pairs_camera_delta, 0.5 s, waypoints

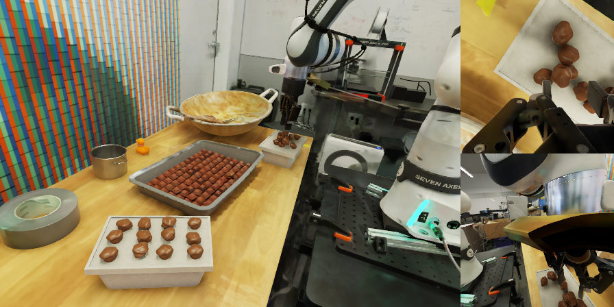R 200 -104 943, -8 89 45, 16 46 -87, 40. Camera 414, 9 -90 -43

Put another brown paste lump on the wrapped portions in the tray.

position x=+5 y=-1 z=+5 rotation rx=-1.4 ry=-0.5 rz=+0.3 grip=-1
